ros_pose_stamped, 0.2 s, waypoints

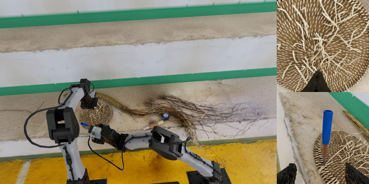R 291 301 83, 55 79 -28, 81 -43 39, 62. L 454 328 95, 18 -2 -98, -1 -100 2, 0. Camera -112 31 846, 67 -3 -74, -7 -100 -3
right_pose: {position: {x: 0.2906, y: 0.3011, z: 0.0825}, orientation: {x: -0.617, y: -0.509, z: -0.579, w: 0.160}}
right_gripper: {position: 0.0616}
left_pose: {position: {x: 0.4536, y: 0.3276, z: 0.0955}, orientation: {x: 0.996, y: -0.005, z: 0.091, w: 0.009}}
left_gripper: {position: 0.0000}

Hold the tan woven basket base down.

right_pose: {position: {x: 0.2959, y: 0.3078, z: 0.0942}, orientation: {x: -0.601, y: -0.500, z: -0.599, w: 0.173}}
right_gripper: {position: 0.0615}
left_pose: {position: {x: 0.4603, y: 0.3261, z: 0.0968}, orientation: {x: 0.995, y: -0.001, z: 0.096, w: 0.003}}
